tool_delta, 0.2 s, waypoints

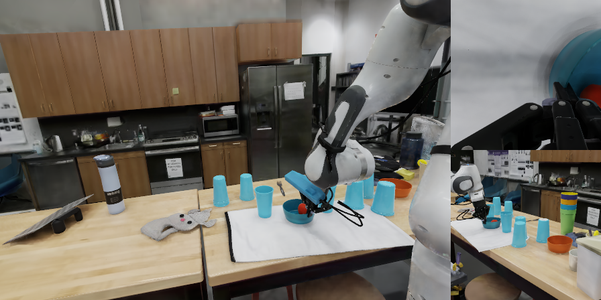R 268 442 705, -11 96 24, -43 -26 87, 3. Camera 494, -2 25 97, 100 9 0

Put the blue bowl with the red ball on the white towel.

R499498501500499501497
